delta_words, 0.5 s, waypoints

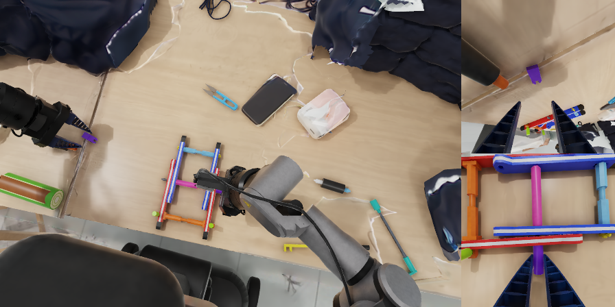R -16 892 97, -35 93 7, 20 0 98, 14. L -399 857 237, 49 86 -14, 60 -21 77, 44. Camera 911, 0 98 22, 100 0 0

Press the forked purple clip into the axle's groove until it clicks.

R right 0 tipaway 0 close 14 L left 20 up 7 away 21 tipnear 2 ccw 9 tipleft 1 open 1
